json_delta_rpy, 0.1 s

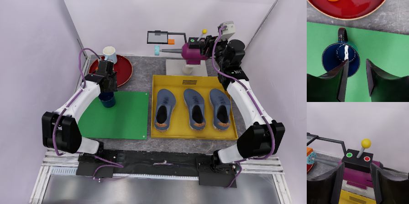R 479 -185 389, 94 33 3, 33 -94 1, 50. L 336 277 153, 60 11 -79, 18 -98 -1, 33. Camera -165 19 903, 50 2 -86, 7 -100 2

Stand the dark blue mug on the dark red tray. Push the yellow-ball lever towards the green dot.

{"right": {"position": {"x": 1.1, "y": -0.9, "z": 0.4}, "rotation": {"roll": 0.6, "pitch": 0.3, "yaw": -0.2}}, "left": {"position": {"x": -2.8, "y": -2.0, "z": -1.4}, "rotation": {"roll": -0.1, "pitch": -0.2, "yaw": 0.0}, "grip": 0.39}}
